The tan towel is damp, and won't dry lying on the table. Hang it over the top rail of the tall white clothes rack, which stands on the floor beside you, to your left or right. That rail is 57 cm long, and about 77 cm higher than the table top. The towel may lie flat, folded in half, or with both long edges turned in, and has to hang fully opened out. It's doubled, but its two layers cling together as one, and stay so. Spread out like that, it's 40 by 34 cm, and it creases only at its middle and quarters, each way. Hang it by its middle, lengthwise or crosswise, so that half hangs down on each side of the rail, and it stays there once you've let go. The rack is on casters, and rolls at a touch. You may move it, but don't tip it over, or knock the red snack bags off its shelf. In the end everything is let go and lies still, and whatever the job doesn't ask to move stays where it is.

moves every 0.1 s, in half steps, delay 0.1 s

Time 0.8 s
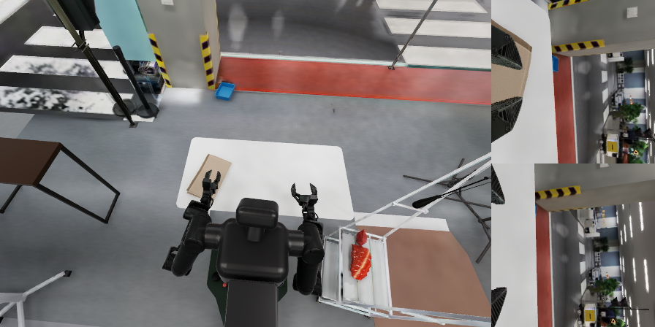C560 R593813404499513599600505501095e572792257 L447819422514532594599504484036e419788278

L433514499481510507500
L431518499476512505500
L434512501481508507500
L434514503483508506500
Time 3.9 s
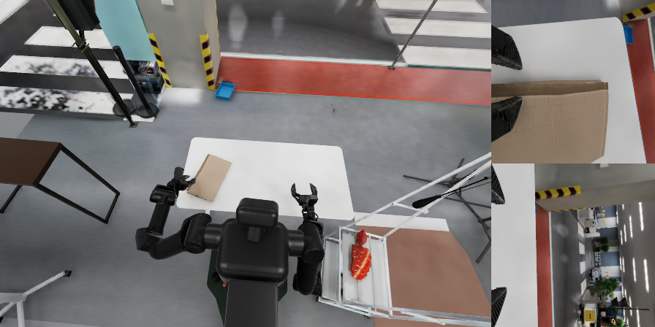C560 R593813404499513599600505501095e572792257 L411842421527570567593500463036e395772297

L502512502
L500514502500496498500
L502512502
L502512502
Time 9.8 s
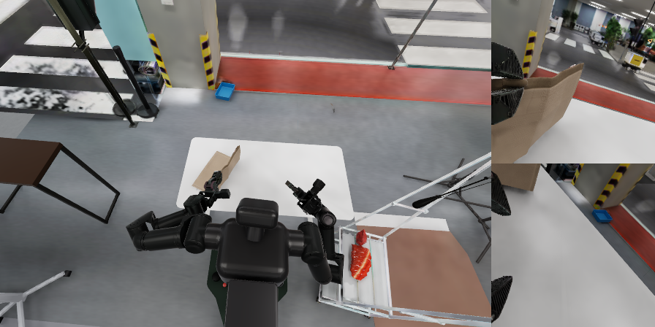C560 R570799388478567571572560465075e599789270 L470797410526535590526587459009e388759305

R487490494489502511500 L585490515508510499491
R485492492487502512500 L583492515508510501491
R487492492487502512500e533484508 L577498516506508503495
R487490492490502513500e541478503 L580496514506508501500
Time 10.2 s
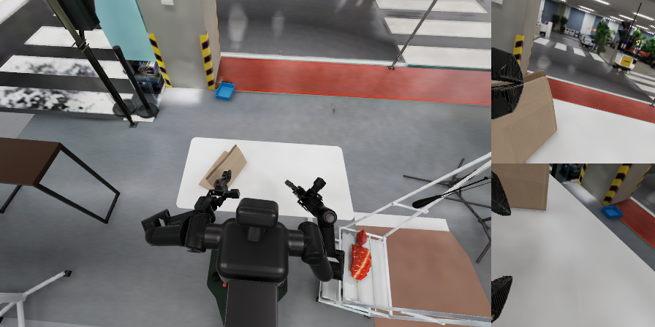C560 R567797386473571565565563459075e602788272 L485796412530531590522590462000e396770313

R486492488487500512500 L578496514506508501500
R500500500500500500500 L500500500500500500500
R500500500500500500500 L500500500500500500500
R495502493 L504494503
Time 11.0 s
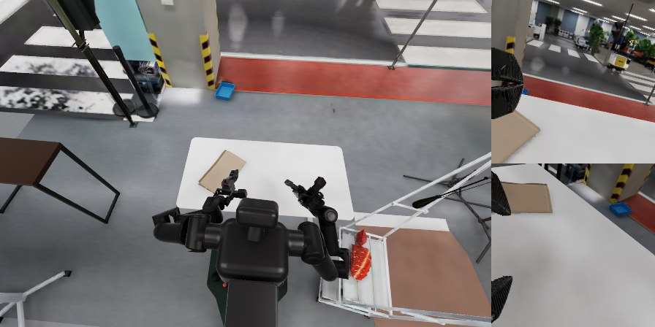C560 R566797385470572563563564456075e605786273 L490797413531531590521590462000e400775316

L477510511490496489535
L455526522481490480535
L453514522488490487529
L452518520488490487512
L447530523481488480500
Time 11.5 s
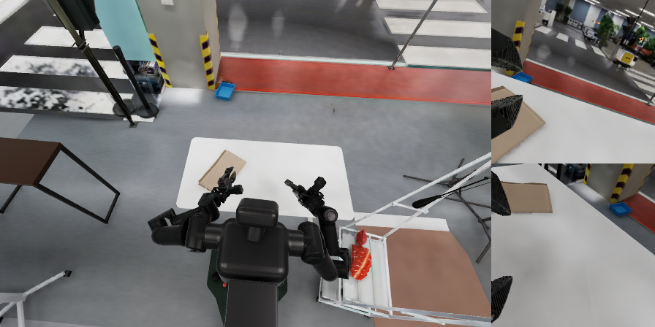C560 R566797385470572563563564456075e605786273 L484802416532538587533582453034e398774312

L452520520486490488500
L453518522486490488500
L450530521479488481500
L456520520488490487500
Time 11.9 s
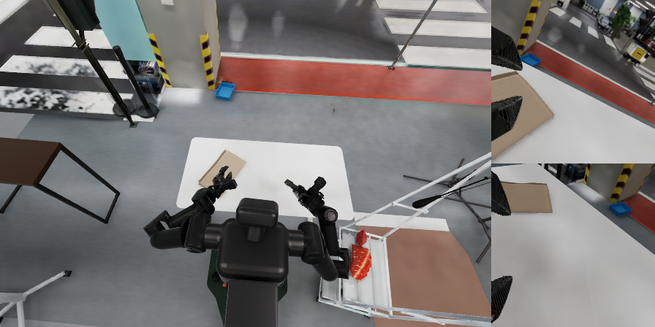C560 R566797385470572562563564456075e605786273 L474808420530546584546570445034e397774308

L456520520486490486500
L450532521479488481500
L455518522488490487500
L456522520486490486500
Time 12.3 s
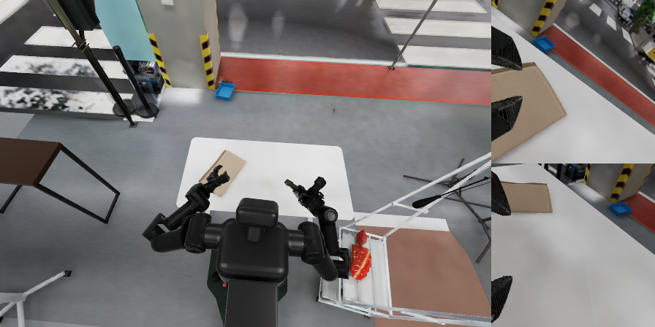C560 R566797385470572562563564456075e605786273 L465813424530552580558557441034e398775305

L450532521479490479500
L456520522486490488500
L455520522486490488500
L455528522481490478500
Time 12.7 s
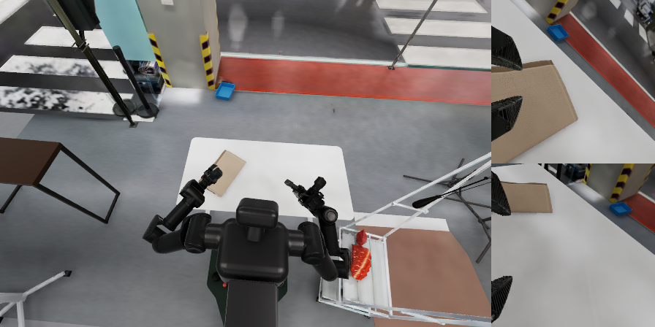C560 R566797385470572562563564456075e605786273 L459819426532558575565544438034e399776305

L455518522488490485500
L457518524486490488500
L453528524481488480500
L455518524488490487500
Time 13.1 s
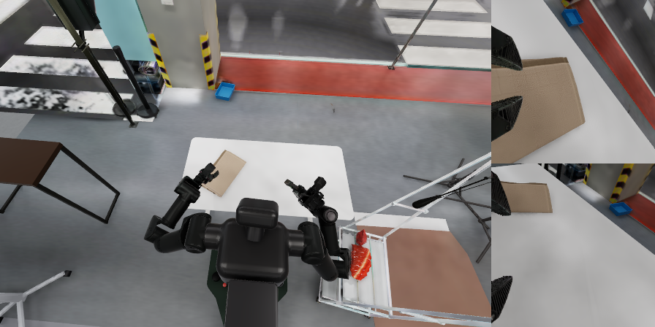C560 R566797385470572562563564456075e605786273 L450825430534563570575527439034e400777307

L460524521488490487500
L462532521484492484500
L455532522484490484500
L464524521490492487500
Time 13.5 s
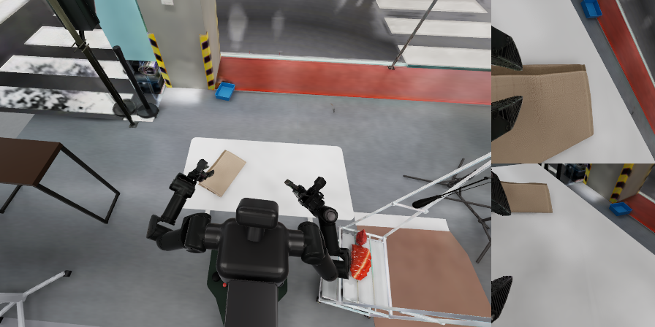C560 R566797385470572562563564456075e605786273 L441832434536567565581512442034e402778311

L474522518493494491500
L480520513493496493500
L485514510493496493500
L487512508495496495500
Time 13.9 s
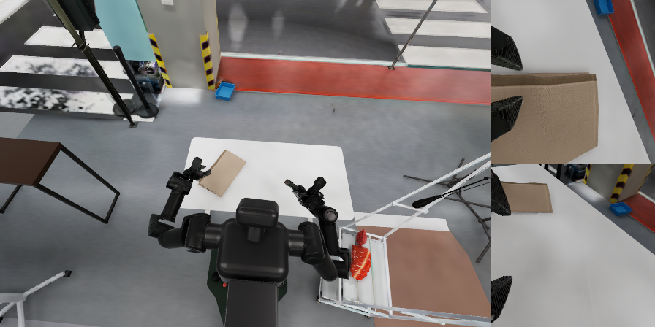C560 R566797385470572562563564456075e605786273 L437836436538568562583506444034e403778313

L491510507
L493510507497498496500
L493508507495498495500
L491506507497498496500
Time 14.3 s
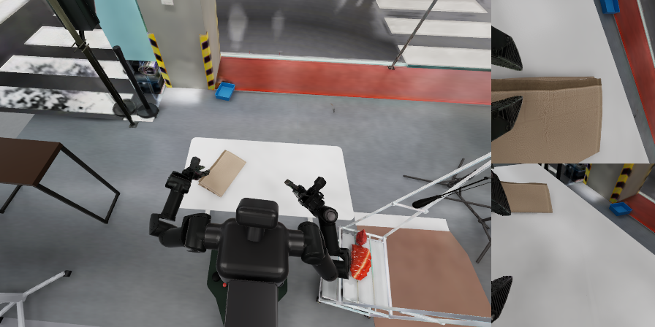C560 R566797385470572562563564456075e605786273 L435838437539569561584502445034e403778315

L493506505497498496500
L498504502
hold
L502498502
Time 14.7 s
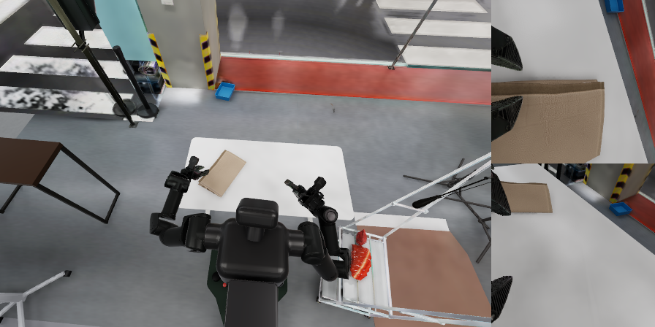C560 R566797385470572562563564456075e605786273 L434839437539569561584500446034e404778316

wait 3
L500504502
L500510500
L500512500
L500514500500498502500
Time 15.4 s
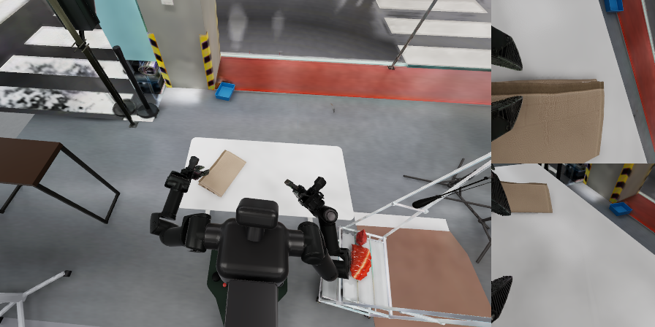C560 R566797385470572562563564456075e605786273 L434840438539569561584500446034e404778316

L500516498
L500514498
L498516498
L498516498500498500500
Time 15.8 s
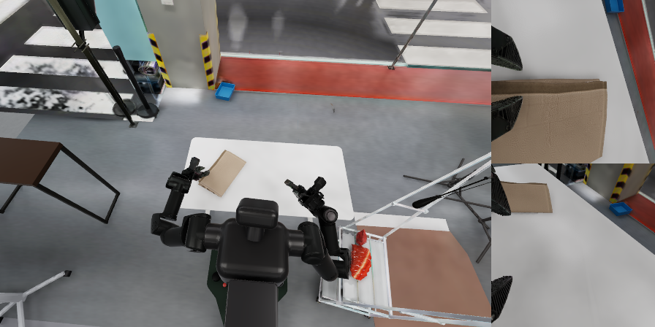C560 R566797385470572562563564456075e605786273 L435843437539569561584500446034e405779316

L498514498
L498514498
L496516501
L498514500
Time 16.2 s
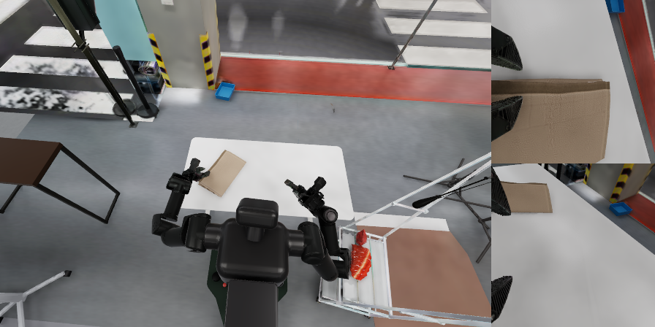C560 R566797385470572562563564456075e605786273 L435846437539569561585500447034e406780316

L498512500
L498512500
L498512500
L498512500
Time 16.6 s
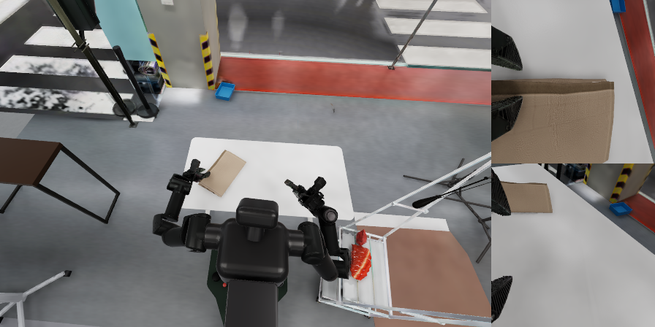C560 R566797385470572562563564456075e605786273 L435848437539569561585500447034e407781316

L498512500
L498510500
L498514498
L500500500
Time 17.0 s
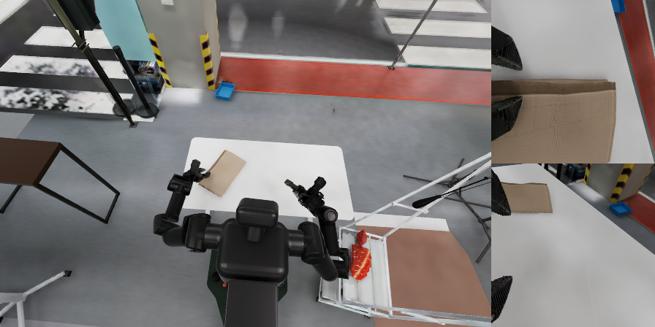C560 R566797385470572562563564456075e605786273 L435849438539569562585500447035e407781316

L500500500500500500500
hold
hold
L498504498
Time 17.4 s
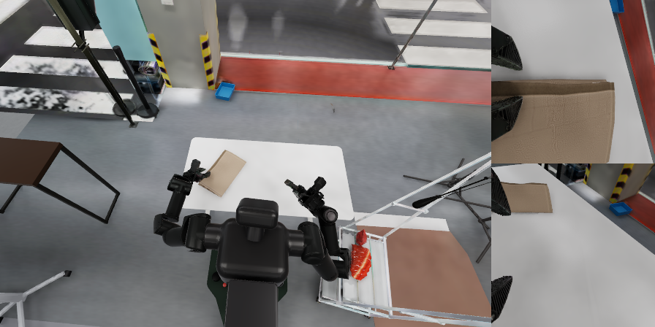C560 R566797385470572562563564456075e605786273 L435848438539568562585500447035e407781316

L498504498
L500502498500500500465
L500502498500500500465
L498502498500500500474
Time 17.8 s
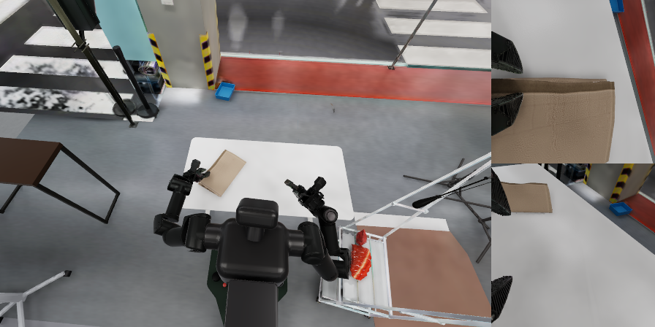C560 R566797385470572562563564456075e605786273 L435848438539568562585500447010e407781316

L499506496498500500491
L499504496498500500491
L500504498498500500491
L500504498
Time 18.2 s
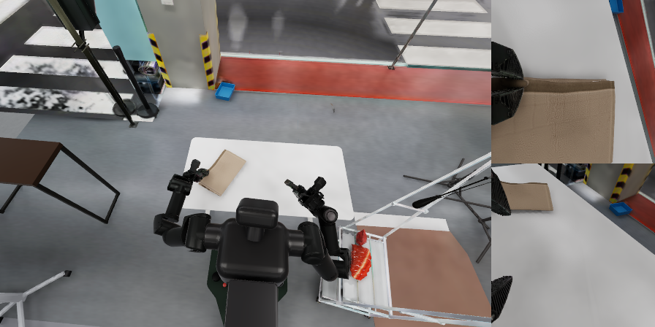C560 R566797385470572562563564456075e605786273 L435848438539568562585500447010e407781316

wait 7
L518492496500504500491
L535480493500508500491
L557478490500512500491
L568476495502514500491
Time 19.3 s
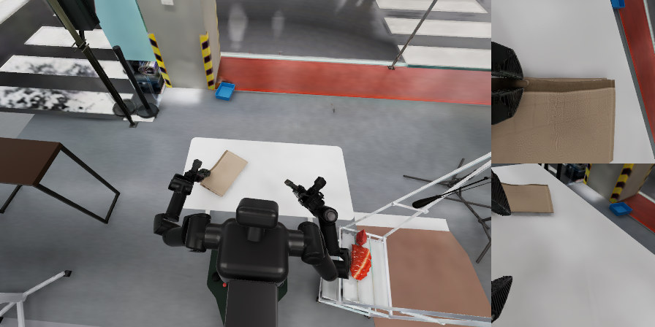C560 R566797385470572562563564456075e605786273 L441847436541569559582499443010e407781317

L574480498502516500491
L578484498504518499491
L561488500504514499491
L560488498502514498491
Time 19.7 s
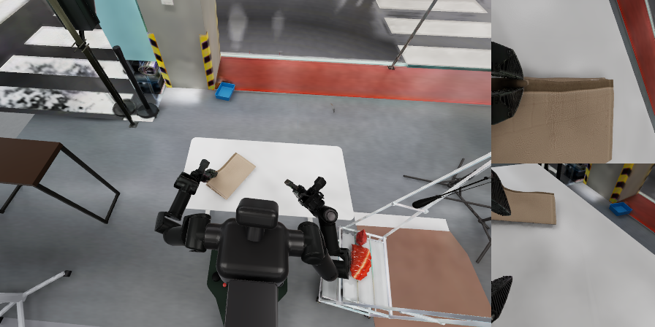C560 R566797385470572562563564456075e605786273 L454847434547569555576500435010e409782318

L568488499502516498491
L561486500504514497491
L563486500504514499491
L568488499504514499491
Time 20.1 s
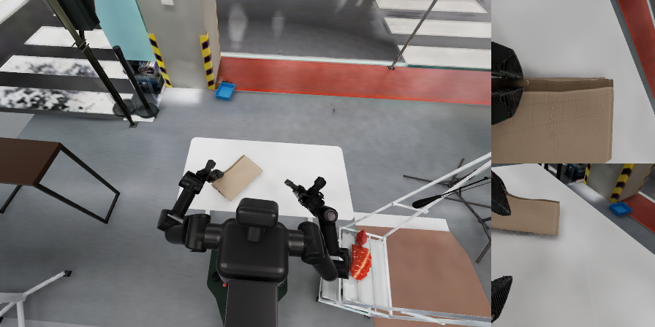C560 R566797385470572562563564456075e605786273 L464847433551570550570500428010e411782321

L564486500504512497491
L561488500502514498491
L568488499502516500491
L559488500502512500491
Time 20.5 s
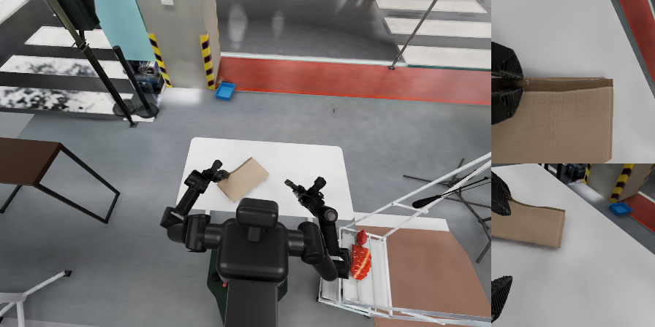C560 R566797385470572562563564456075e605786273 L479847431557570544562499421010e414783324

L560488498502514498491
L568486499504516497491
L561488500504512497491
L556490499502512500491
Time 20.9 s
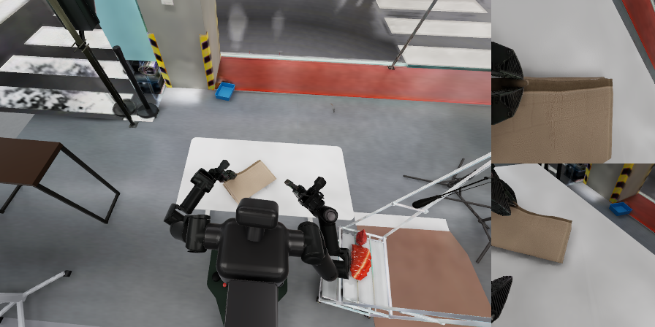C560 R566797385470572562563564456075e605786273 L489846429561569539555499417010e418784328

L556490499502514500491
L560488498502514498491
L535490503502506498491
L527490505504506499491
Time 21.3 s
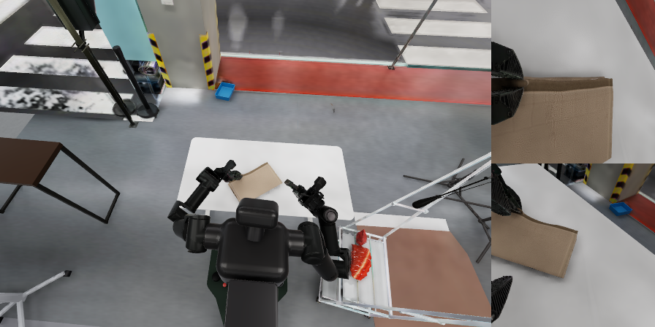C560 R566797385470572562563564456075e605786273 L498846428564569534548499412010e421784331

L527490505504506499491
L533488502502506498491
L527490503502506498491
L521490505
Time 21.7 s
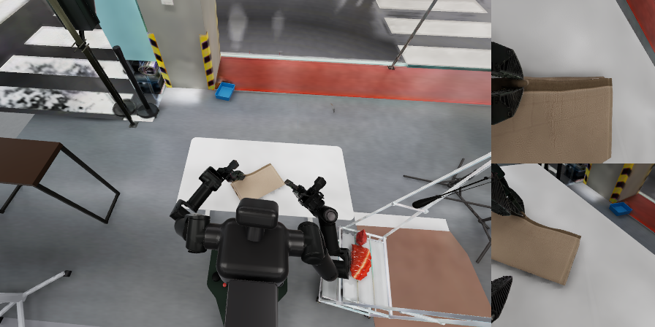C560 R566797385470572562563564456075e605786273 L503846427565569532545499411010e423784333

L519490506502504500491
L519490504
L517490504502504500491
L517490504
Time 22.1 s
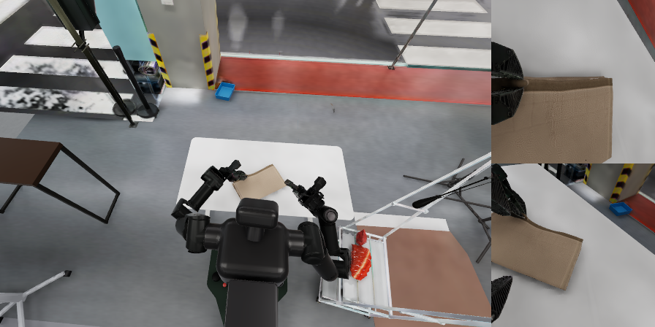C560 R566797385470572562563564456075e605786273 L506847427565569531543499410010e424784334

L511488507
L507490507
L503490508
L503490508
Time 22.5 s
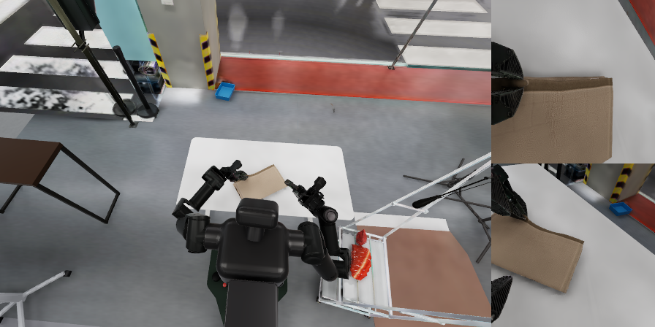C560 R566797385470572562563564456075e605786273 L507846427565569530543499410009e425784334

L503490508
L503490506
L503492504
L501494504
L501496504
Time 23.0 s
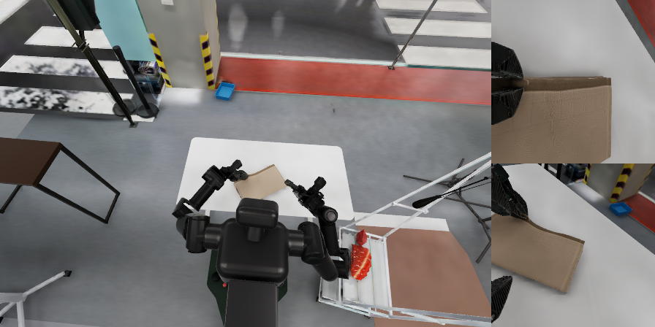C560 R566797385470572562563564456075e605786273 L507845427566569530542500409009e425784335

hold
hold
hold
hold
L501482494508500503491
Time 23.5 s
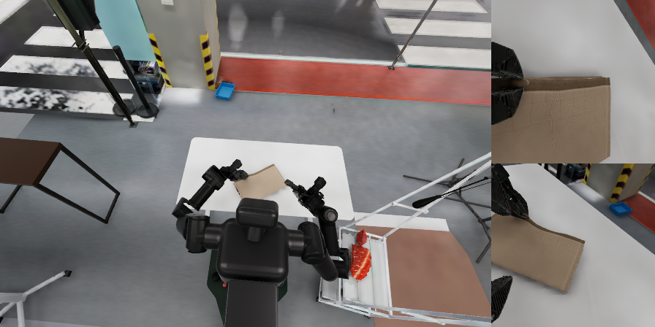C560 R566797385470572562563564456075e605786273 L507845427566569531542500409009e424784334

L505464489517500506491
L508456481521502509491
L507458477521502509491
L511460474521502509491
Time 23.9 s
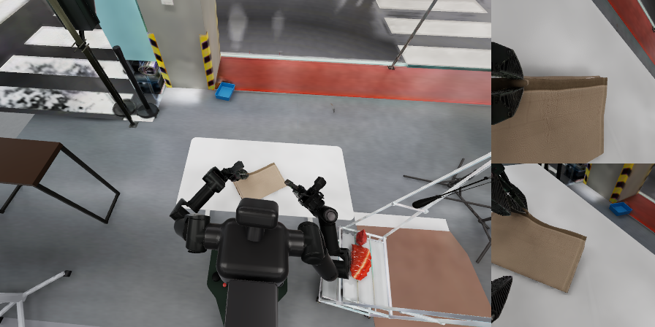C560 R566797385470572562563564456075e605786273 L508836425561567542542517411009e421785330

L510464472522502511491
L514464468524502511491
L514464466524502513491
L511482474513502508491
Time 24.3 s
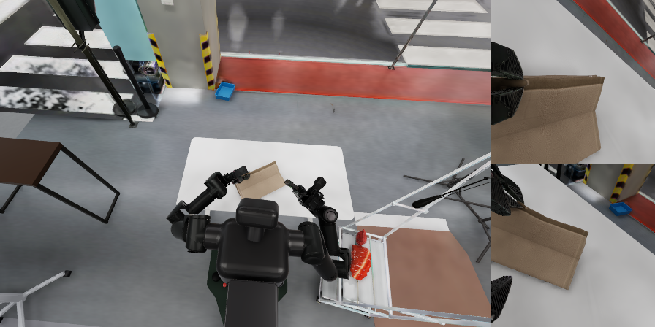C560 R566797385470572562563564456075e605786273 L510829422556564552541534415009e419785327

L508496485
L497504496
L497502496
hold
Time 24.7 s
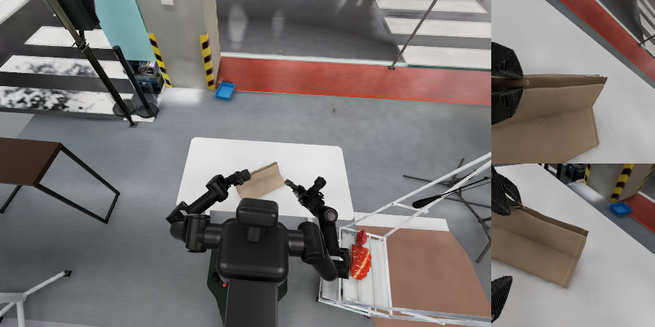C560 R566797385470572562563564456075e605786274 L511828420556564553540536415009e418785325

L500502498
L500502498
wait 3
R487514510493502507500 L506496487515500506491
R472528520484502514500 L513492474528502512491
R463534527480502519500e522494542 L524494456530504514491
R463532529482504518500e528488541 L523494457530502516491
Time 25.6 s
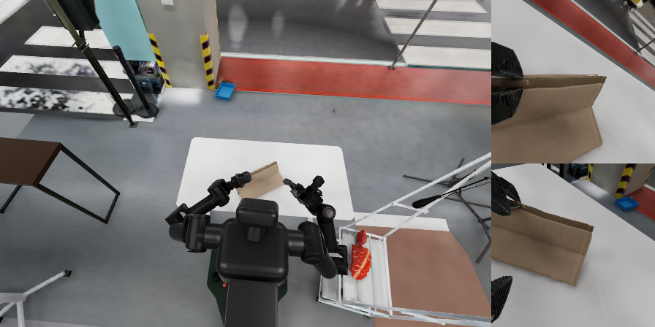C560 R561801388465574557557565450075e606786278 L512826417551558564536552423009e417786322

R467534525482502517500 L524498452532502516491
R463534525482502517500 L528502450532502516491
R467534527482504517500 L527512446530502516491
R463534527480502519500e512492545 L529514446530502514491
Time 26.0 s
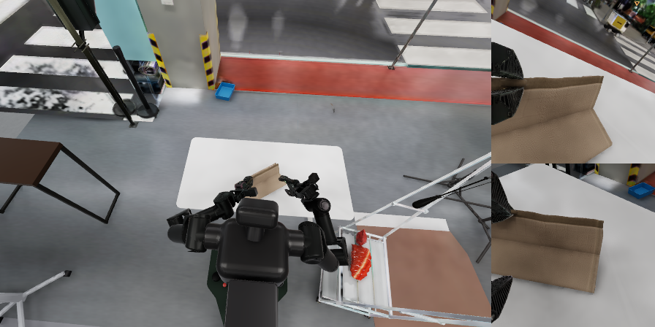C560 R555808393457577548548564440075e608786286 L515825410544546577529574440009e417788318

R467532527482502517500e520486544 L529522448526504515491
R477528521485502510500 L524528454522502513491
R476522515487502512500 L520526465517502510491
R482516515491502509500 L514524472513502508491
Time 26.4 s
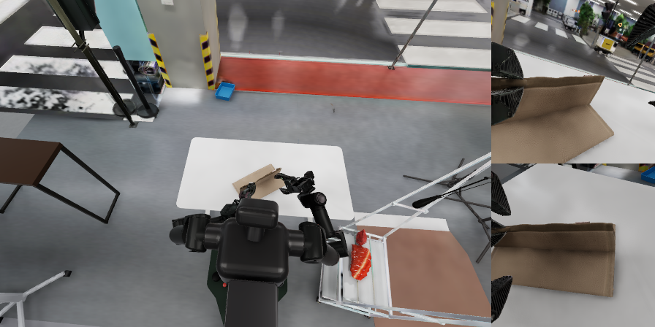C560 R549813397450577540540562432075e609785293 L519828402541535584521586454009e420790315

R485514512493502507500e515488518 L511518478511500507491
R487510508495502507500e522484517 L510518483509500505491
R493512505494500503500 L508516485507500505491
R491510505494500503500 L506516487507500505491
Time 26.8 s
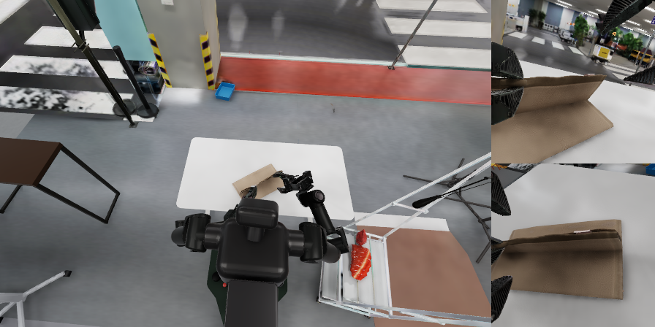C560 R547816399447576537537560429075e610784297 L521830398540529587517591462009e423792312

R491508507495500505500 L506516485507500505491
R489508508495500505500e508492513 L506516487507500505491
R493506505e513490510 L503512490
L501510496
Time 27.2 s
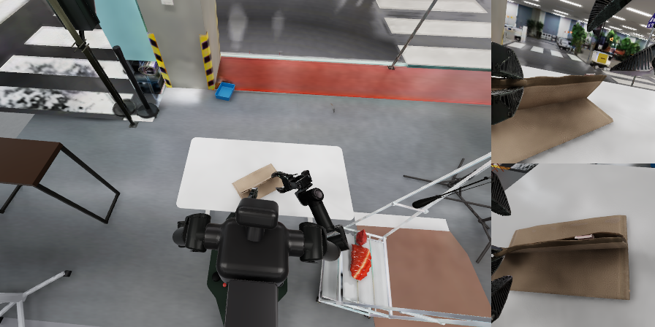C560 R545817400445576535536559427075e610783299 L522832396539527588515593465009e424793312

L498504500
hold
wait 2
R488512502505508491500
R476524503512514480500
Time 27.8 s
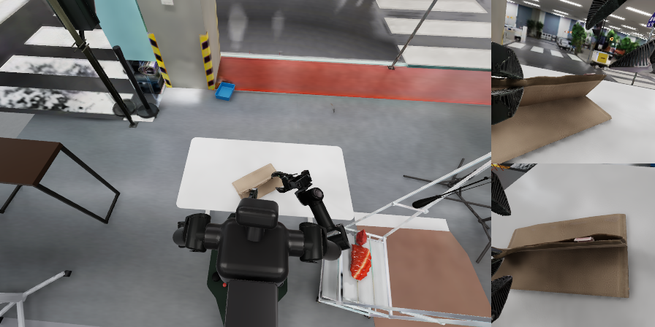C560 R547818402450578538535558427075e609784298 L522832396539527588515593465009e425793311

R453524494513512480500
R451522494512512480500
R453524496511512478500
R453526496511512478500
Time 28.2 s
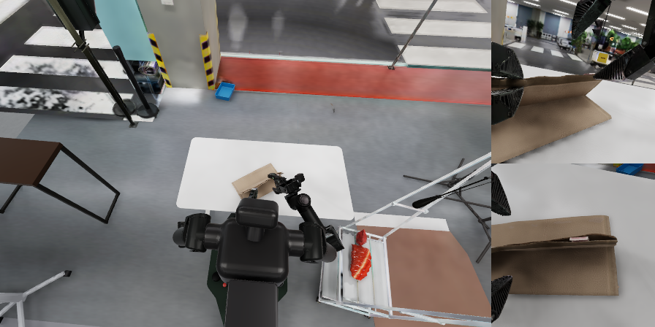C560 R540824403469580550538559429075e602789297 L522832396539527588515593465009e425793311

R458530500510510483500e458520504
R460536503506508487500e461516507
R472540516505506491500
R474540520501502496500
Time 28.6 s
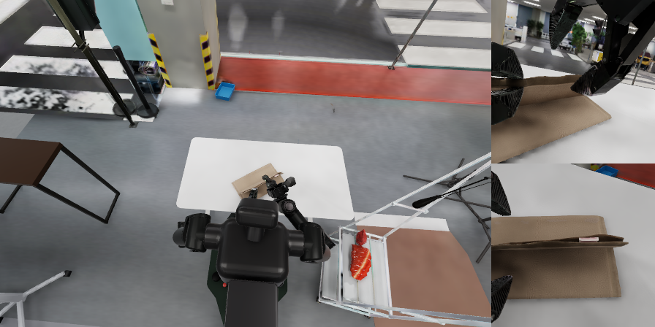C560 R534830405481580557539560430075e595792298 L522832396539527588515593465009e425793311

R486532518501502496500
R490524517
R492520513
R496516513
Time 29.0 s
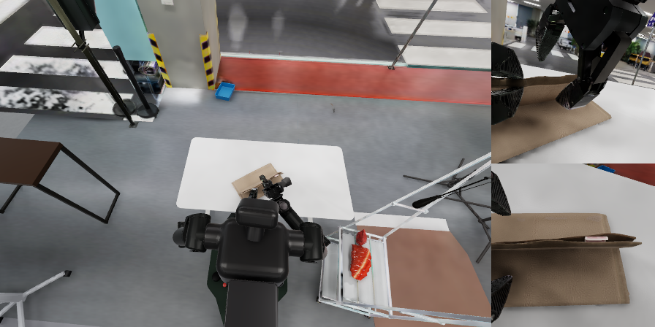C560 R532836408483580558539559430075e591794300 L522832396539527588515593465009e425793311

R493514509
R493512509
R493512507
R495510509
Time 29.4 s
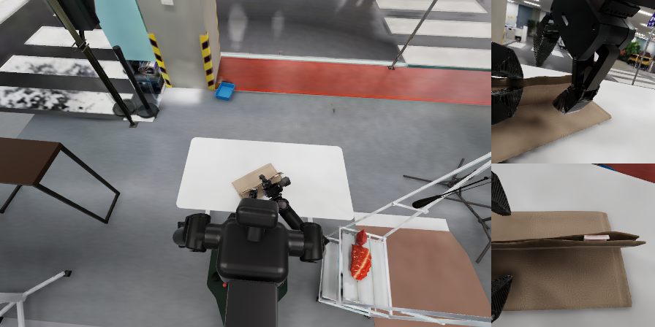C560 R532839410483580558539559430075e590794301 L522832396539527588515593465009e425793311

R493510507
R495506505
R494502501
hold
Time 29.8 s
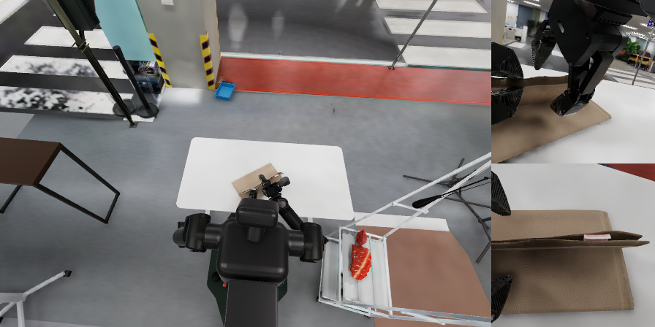C560 R531840411483580558539559430075e589794301 L522832396539527588515593465009e425793311

R496498501
hold
R498500500500500500460
R498500500500500500460
R500500500500500500460
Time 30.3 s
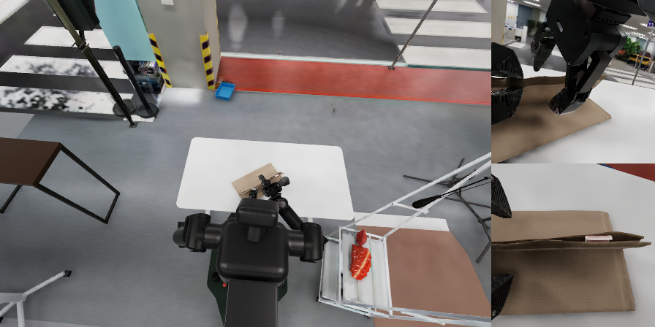C560 R531840411483580558539559430045e589794301 L522832396539527588515593465009e425793311

R500500500500500500460
R500500500500500500461
R500500500500500500471
R502498502500500500484 L507502493
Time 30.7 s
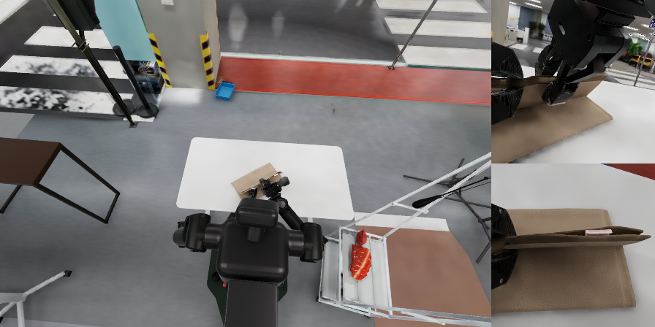C560 R530840411483580558540559430016e589794301 L521832397538526589515593466009e425793311

R502498502500500500485 L507504493
R502498502500500500485 L507504493
L507504491
L507504491
L507504491
L507504491
L507504491
L507504491
L507504491
L507504491
L507504491498502498538
L507504491498502498538
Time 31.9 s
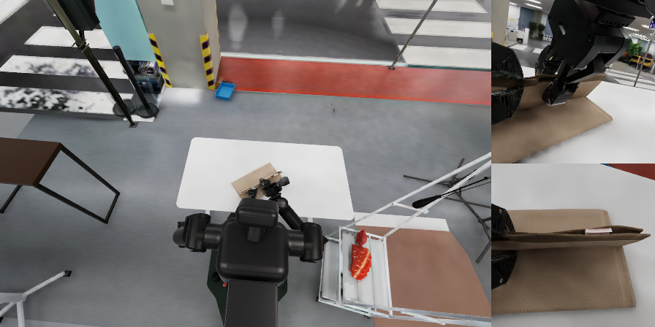C560 R531840411483580558540559430014e589794302 L522832397539527588515593465023e425793311

R500500500500502500486 L505504493500502500532
R499504496498500500488 L502498502502500500514
R497506494498500500488 L500498502
R497504494498500500488 L500496502
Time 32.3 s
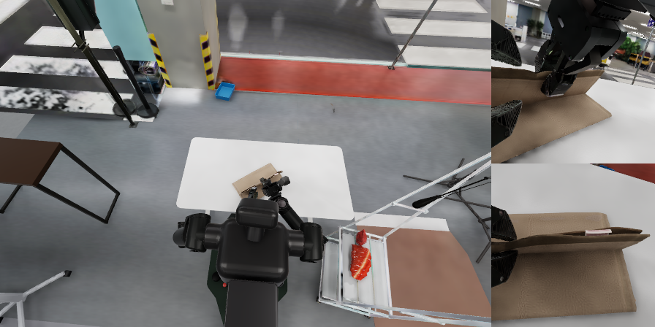C560 R531839412483580558539560430013e589794302 L522833396539527588515593465046e423792310

R497504494
R497504496
R497504496 L479492481
R497504496 L458486459
R498504498 L465494462
L465486466
